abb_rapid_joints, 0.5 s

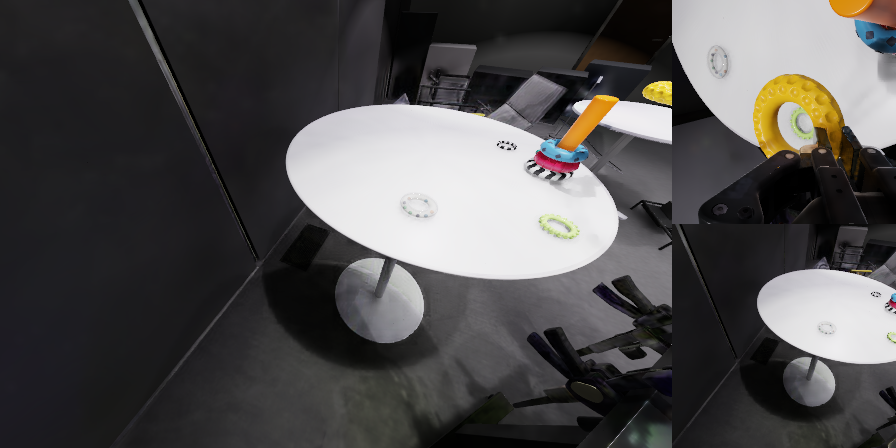R joints -23 13 -23 -116 40 103 132, 457 -261 235, 22 58 -78, -22 -75 -62, 14. Camera 351 492 328, 62 -30 -73, -43 -90 1
MoveAbsJ [-23.2,12.7,-23.0,-115.8,40.3,103.0,131.7], vmax, fine, tool0;
g_MoveTo 14.5;

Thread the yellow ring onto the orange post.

MoveAbsJ [-24.8,27.3,-22.1,-94.0,43.1,95.1,137.8], vmax, fine, tool0;
g_MoveTo 0.4;
